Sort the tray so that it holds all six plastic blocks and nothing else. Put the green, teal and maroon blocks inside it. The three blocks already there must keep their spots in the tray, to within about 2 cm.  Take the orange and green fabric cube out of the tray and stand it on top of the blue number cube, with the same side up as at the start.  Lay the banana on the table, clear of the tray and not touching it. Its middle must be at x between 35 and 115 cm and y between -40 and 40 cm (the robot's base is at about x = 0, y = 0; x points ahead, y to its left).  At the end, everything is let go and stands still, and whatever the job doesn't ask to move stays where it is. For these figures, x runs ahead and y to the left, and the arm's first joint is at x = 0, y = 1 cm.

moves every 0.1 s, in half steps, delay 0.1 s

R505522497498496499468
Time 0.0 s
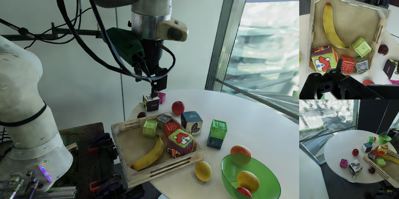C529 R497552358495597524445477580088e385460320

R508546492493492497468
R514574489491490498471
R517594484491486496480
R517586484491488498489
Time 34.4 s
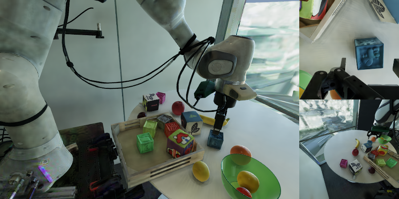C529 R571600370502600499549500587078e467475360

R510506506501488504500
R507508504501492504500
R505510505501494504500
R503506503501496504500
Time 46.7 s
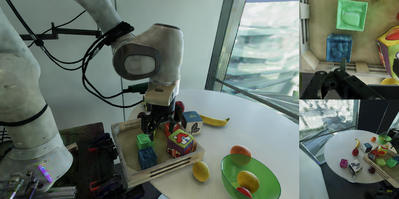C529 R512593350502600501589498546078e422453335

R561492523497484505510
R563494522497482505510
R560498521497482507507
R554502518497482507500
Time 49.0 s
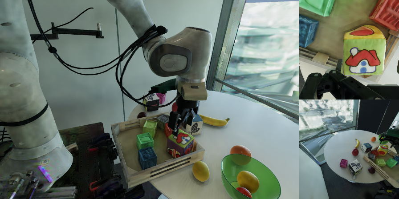C529 R532595360500600500573500568088e440457347

R499498494
R499500494
R499500494
hold
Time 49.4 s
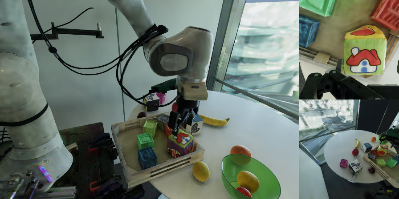C529 R532595359499600500574500568088e440457346

hold
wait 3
R502512500
R504526499500498500500
R506546499
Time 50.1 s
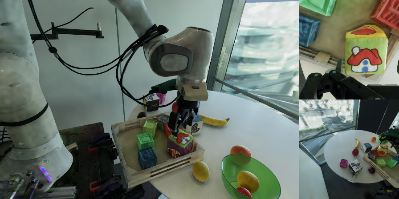C529 R532595359499600500574501568088e440457347

R508562500500496498500
R510568500
R511566502
R509554504
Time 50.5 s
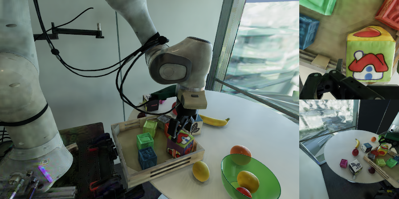C529 R531602358498600500573501569088e444459349

R509542504
R512526506501500496460
R512514506501500496460
R512506506501500496460
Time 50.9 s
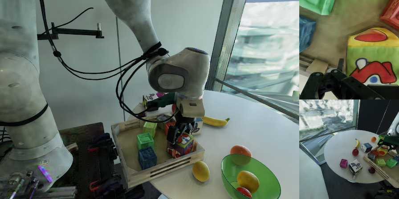C529 R531609358498600499572502569080e449461352

R512502506501500496460
R509504504501500496460
R507504504501500496460
R507492504501500496460
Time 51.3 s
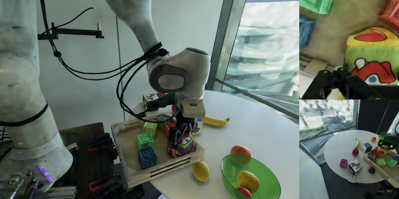C529 R532609358498600500572501569071e449462352

R505480503
R500458502
R500436500
R496412499
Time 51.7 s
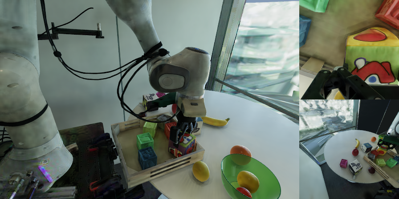C529 R533608359500600500572500569071e448461352

R493390497
R491390498
R489398498
R489428498
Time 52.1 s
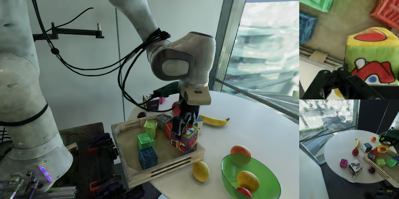C529 R534596359500600502571499570071e442458348

R485456497494504501490
R484480493495504503490
R484490493493504504490
R484494493495504503490
